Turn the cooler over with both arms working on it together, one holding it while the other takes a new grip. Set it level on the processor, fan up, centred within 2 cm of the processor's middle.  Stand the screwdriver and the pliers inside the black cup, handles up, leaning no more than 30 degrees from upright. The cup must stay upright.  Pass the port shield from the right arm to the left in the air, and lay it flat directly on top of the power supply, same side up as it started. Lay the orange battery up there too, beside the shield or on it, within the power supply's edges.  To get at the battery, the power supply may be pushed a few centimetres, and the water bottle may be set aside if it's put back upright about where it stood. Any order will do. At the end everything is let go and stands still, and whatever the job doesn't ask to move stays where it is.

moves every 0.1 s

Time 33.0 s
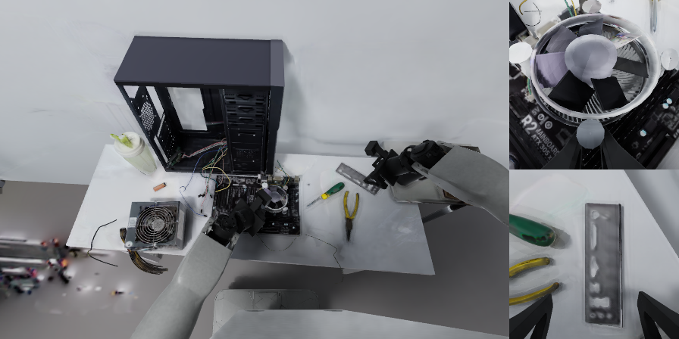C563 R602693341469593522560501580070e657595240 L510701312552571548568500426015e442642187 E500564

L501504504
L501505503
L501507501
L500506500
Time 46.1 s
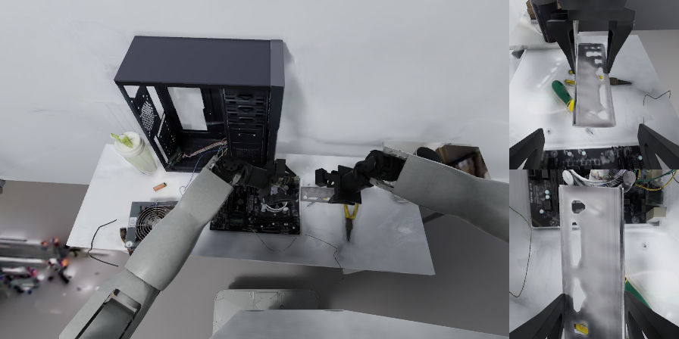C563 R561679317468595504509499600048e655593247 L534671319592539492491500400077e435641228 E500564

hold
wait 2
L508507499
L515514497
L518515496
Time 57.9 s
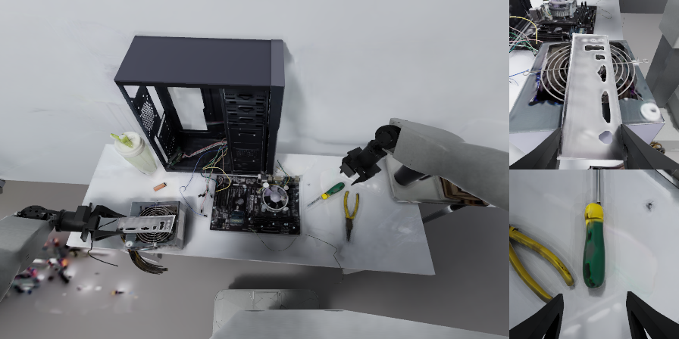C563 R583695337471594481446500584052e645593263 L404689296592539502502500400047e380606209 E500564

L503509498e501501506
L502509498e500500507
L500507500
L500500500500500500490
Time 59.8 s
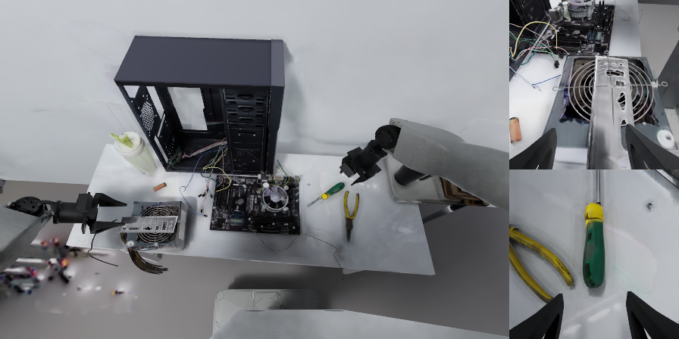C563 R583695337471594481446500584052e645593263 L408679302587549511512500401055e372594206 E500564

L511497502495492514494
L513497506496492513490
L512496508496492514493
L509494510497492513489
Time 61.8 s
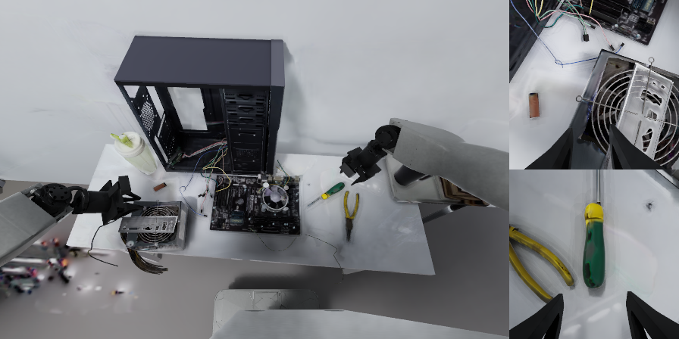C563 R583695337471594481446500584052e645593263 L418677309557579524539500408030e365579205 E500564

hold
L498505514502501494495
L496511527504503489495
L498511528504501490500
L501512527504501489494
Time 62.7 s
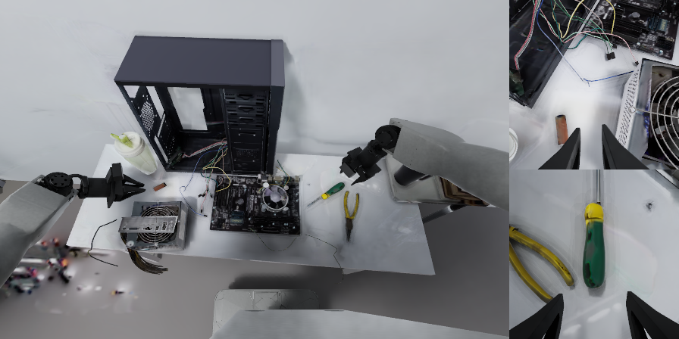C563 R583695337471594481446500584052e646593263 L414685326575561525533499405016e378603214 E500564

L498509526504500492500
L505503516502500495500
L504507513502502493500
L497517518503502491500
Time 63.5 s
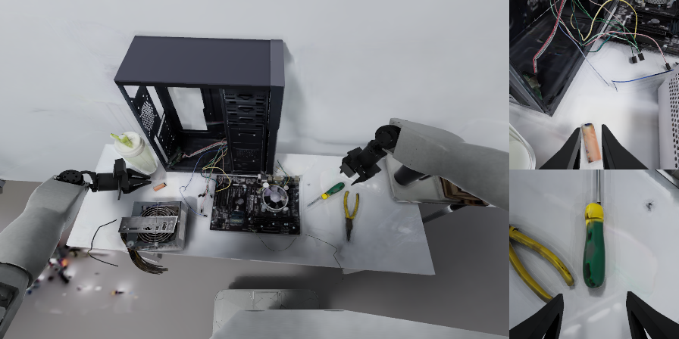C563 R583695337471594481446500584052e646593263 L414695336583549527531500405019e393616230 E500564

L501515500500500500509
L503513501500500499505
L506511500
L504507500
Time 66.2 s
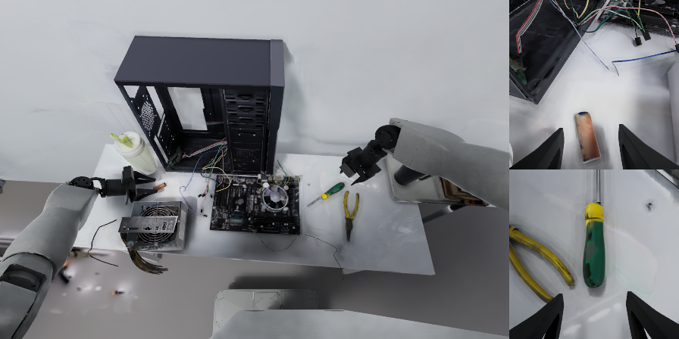C563 R583695337471594481446500584052e646593263 L415706336584548526530499405045e400620236 E500564

L503502504
L503503504
L503505503
L502504503
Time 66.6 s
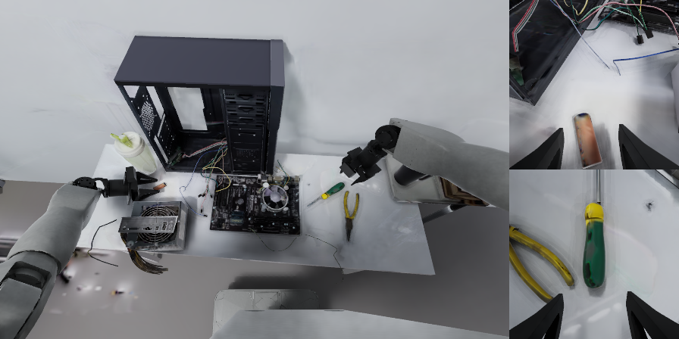C563 R583695337471594481446500584052e646593263 L417708336584548526530499405045e401621237 E500564

L502504503
L501505503
L501505504
L501505503
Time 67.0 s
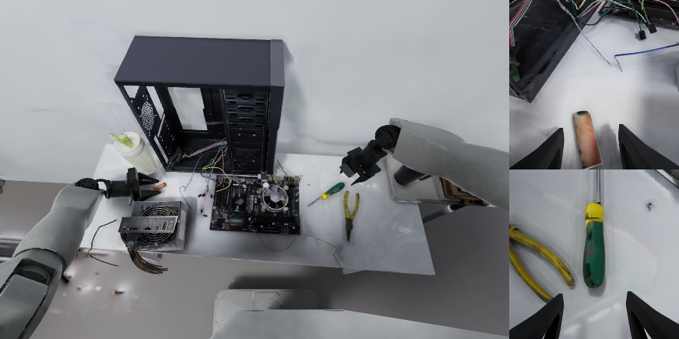C563 R583695337471594481446500584052e646593263 L417710336583548526530499405045e403622238 E500564

L501505503
L500505503
L500505502
L500500500
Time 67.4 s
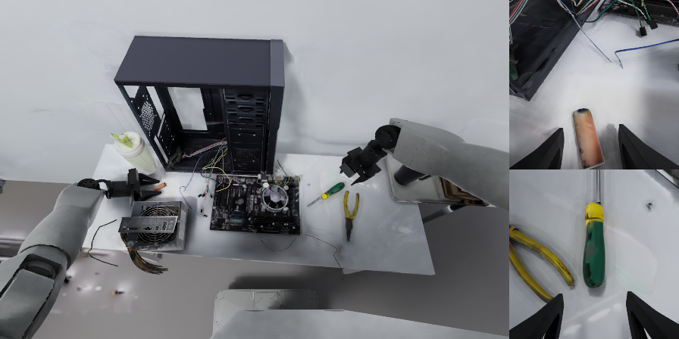C563 R583695337471594481446500584052e646593263 L417711337584548526529500404045e404622240 E500564

L500500500500500500500
hold
hold
L498501500500500500460
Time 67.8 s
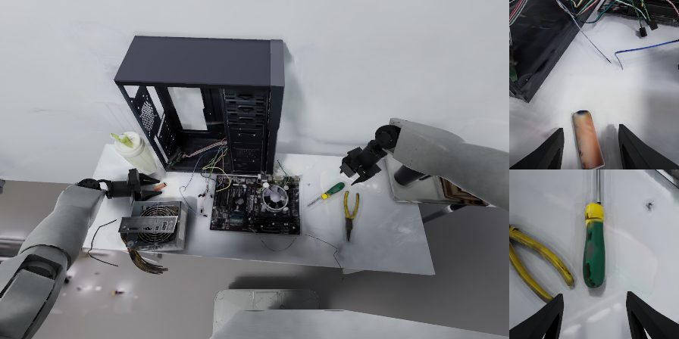C563 R583695337471594481446500584052e646593263 L417711337584548526529500404038e405622240 E500564

L498500500500500500460
L500501499499500500469
L501500500500500500483
L500500500500500500483
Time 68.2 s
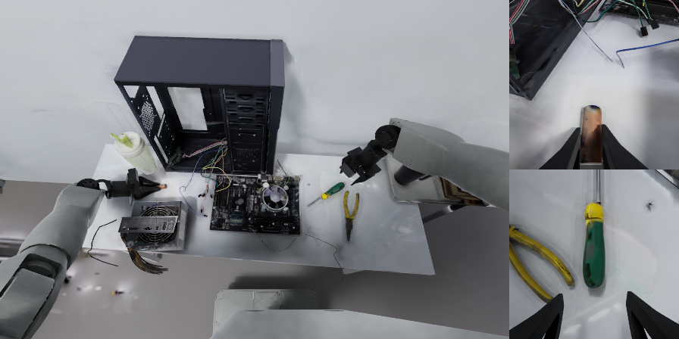C563 R583695337471594481446500584052e646593263 L417711337584548526530500404017e404622240 E500564

L500500500500500500483
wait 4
L496493500
L493486499
L489482498
L483481498
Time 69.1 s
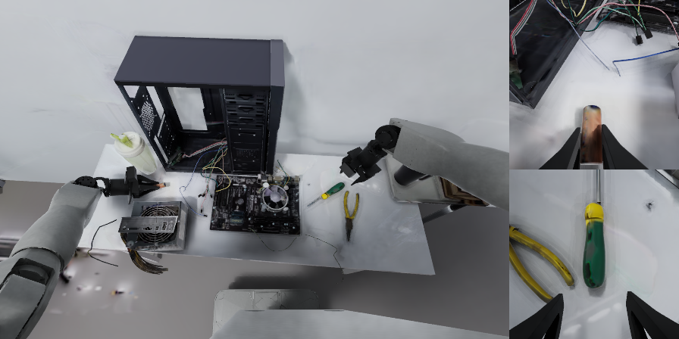C563 R583695337471594481446500584052e646593263 L416707336584548525528500404017e401621237 E500564

L485475498
L489469498
L490465497
L489465497
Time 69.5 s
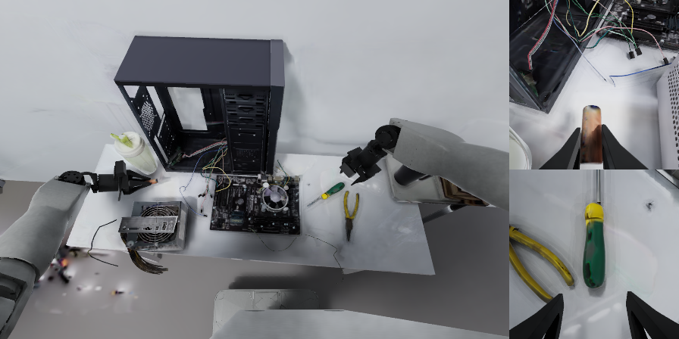C563 R583695337471594481446500584052e646593263 L413697336584548525528500404017e394617232 E500564

L490465495
L491465495
L498471484
L503478473
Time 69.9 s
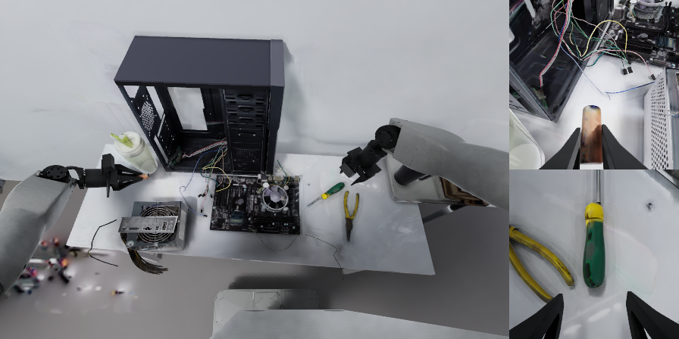C563 R583695337471594481446500584052e645593263 L412683334584548526529501404017e386610224 E500564

L505488470
L507497467
L510499467
L514498463e489487468
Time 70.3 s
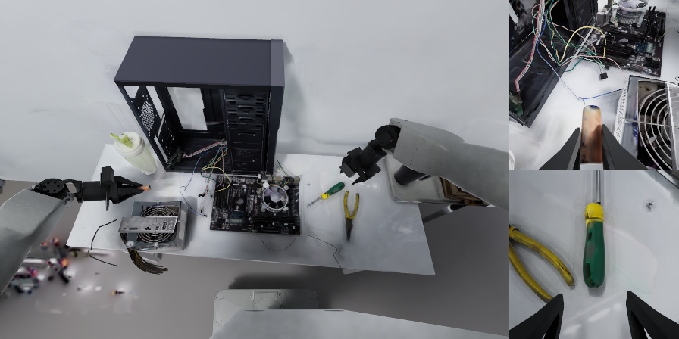C563 R583695337471594481446500584052e645593263 L417680321584548526529501404017e379604211 E500564

L507501472e493491476
L508501472
L512500469
L512498466
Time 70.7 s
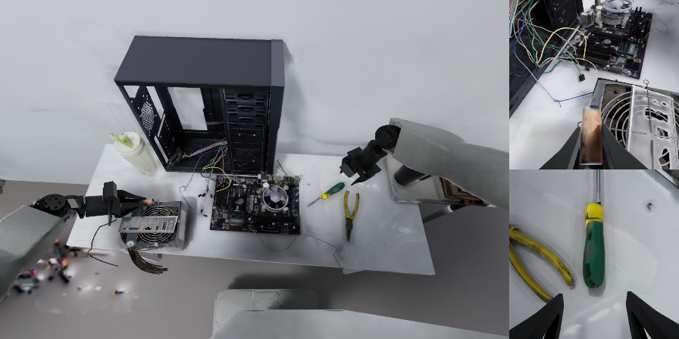C563 R583695337471594481446500584052e645593263 L421680312584548526529501404017e376600203 E500564

L508500472
L506502479
L505504485
L504503488
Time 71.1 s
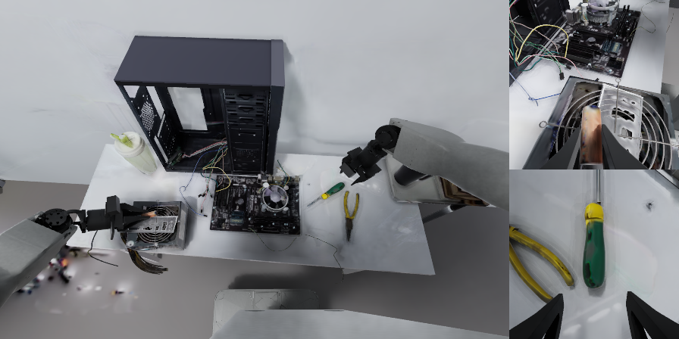C563 R583695337471594481446500584052e645593263 L424682301584548525529499404017e374596197 E500564

L503503490
L502503492
L501501495
L501501495
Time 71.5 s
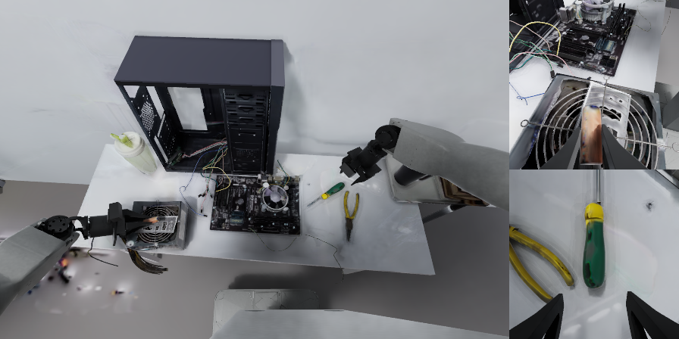C563 R583695337471594481446500584052e645593263 L425683298584548525529499404017e373595196 E500564

L501501495
L501501495
L500500497
hold
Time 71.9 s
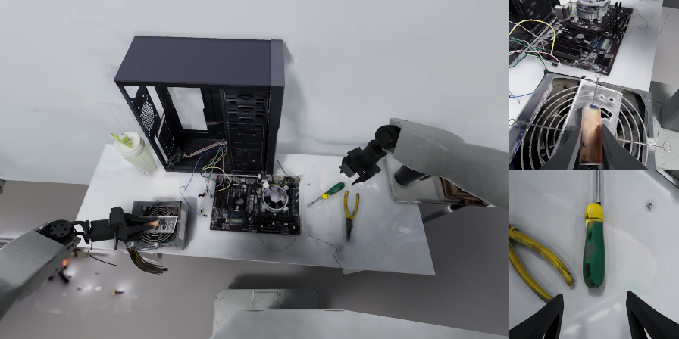C563 R583695337471594481446500584052e645593263 L426685295584548525529499404017e373595194 E500564

L498498502
L499497502
L498497502
L499498501
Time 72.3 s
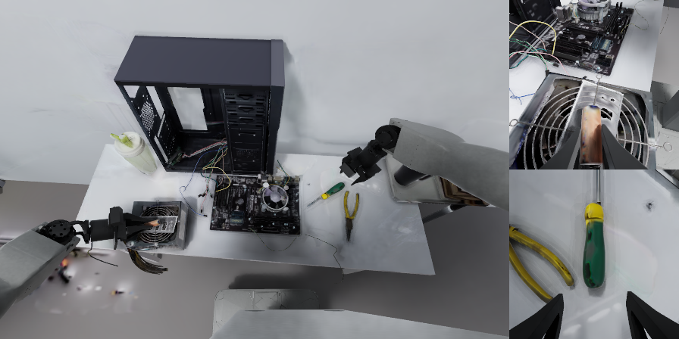C563 R583695337471594481446500584052e645593263 L426684296584548525529500404017e373594194 E500564

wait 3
L500502501
L500505503
L500506503
L501506502
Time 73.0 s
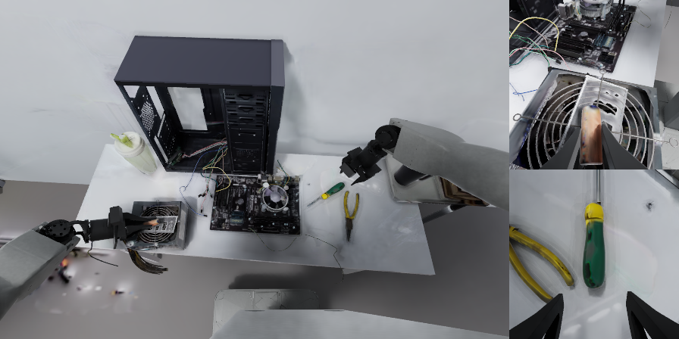C563 R583695337471594481446500584052e645593263 L425686297584548526530500405017e374595195 E500564

L502505501
L502506500
L502506501
L502506501
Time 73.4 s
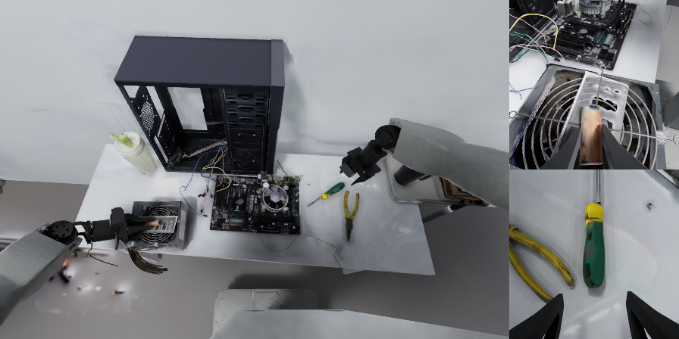C563 R583695337471594481446500584052e645593263 L425688297584548526530500405017e375597195 E500564

L502506501
L501507500
L501509499
L500500500500500500490
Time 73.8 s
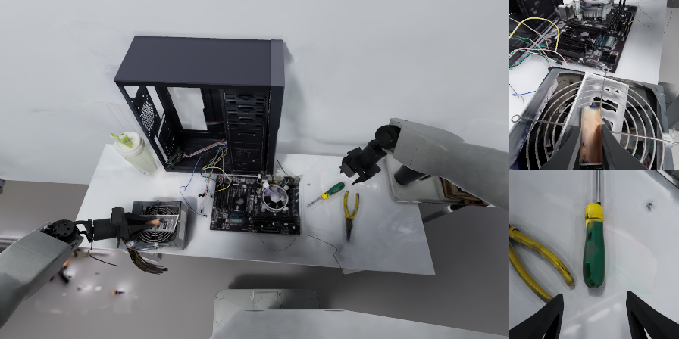C563 R583695337471594481446500584052e645593263 L426688298585546526529501404017e376599195 E500564

L500500500
hold
L500502499
hold
L500501499500500500514
L500501500500500500513
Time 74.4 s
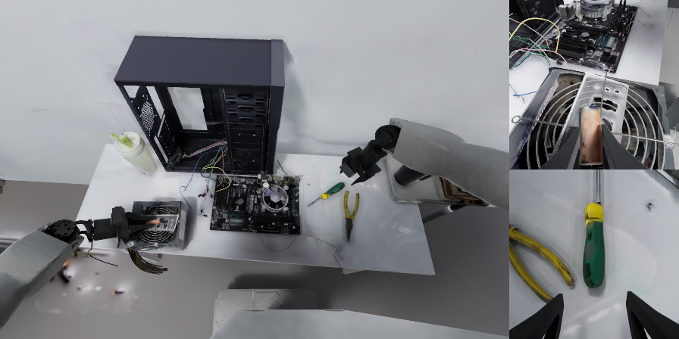C563 R583695337471594481446500584052e645593263 L426688298585546527529502404022e376599195 E500564

L500501499500500500511
hold
hold
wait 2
R498513498500501500495 L498492499
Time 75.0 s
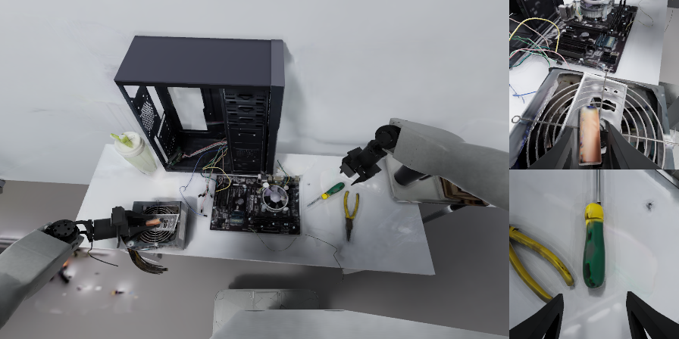C563 R583695338471594481446500584051e645594263 L426688298585546527529502404028e375598195 E500564

R496524497500503500495 L497485499
R494528495499504499500 L497482499
R495519492 L497487501
R496514495 L498490500
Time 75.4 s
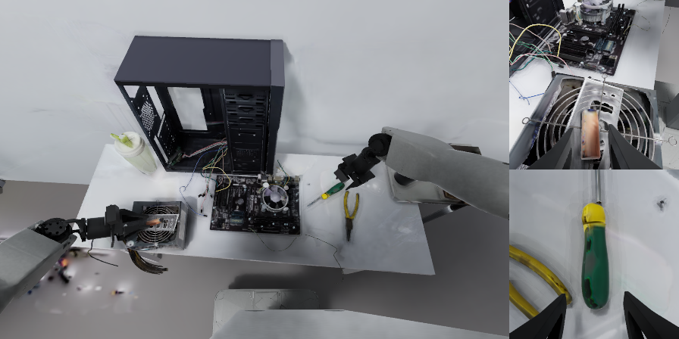C563 R581703336471594481449501586047e642597264 L424683297584547526529502404028e373594195 E500564

R497513499 L499490500
R498513499 L501489500
R496512497 L499490501
R496511496 L499491502
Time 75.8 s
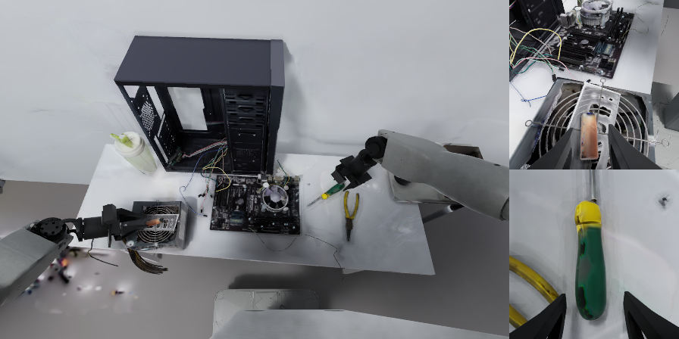C563 R580707336471594482450501586047e640599264 L424680297584547526529502404028e371591194 E500564

R498510496 L500493501
R498509497 L500493501
R498509497 L500492501
R498508497 L500493502
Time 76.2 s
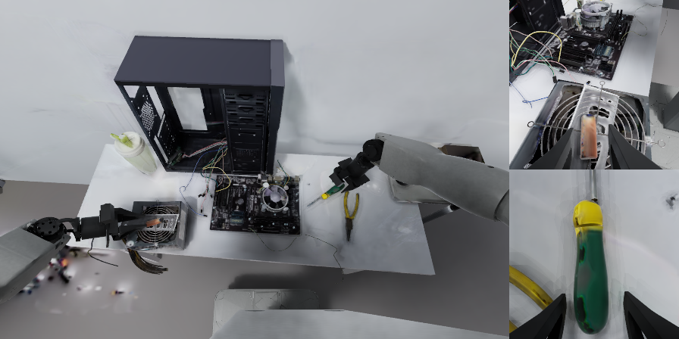C563 R579710336471594482450501586047e639600264 L424678296584547526529502404028e370589194 E500564

R498505497500500501460 L500495501
R499502498500500500460 L501497502
R501501499500500500467 L501498502
R501501499500500500473 L501498502
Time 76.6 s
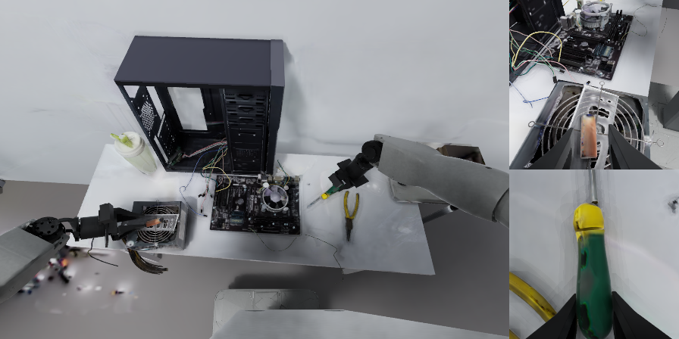C563 R579710335470594482450500586027e638601264 L423678296584547526529501404028e370588194 E500564

R501501499500500500473 L501497502
R501501499500500500473 L501498502
L500498501
L500499501
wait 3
R500486499 L496498500499499500500
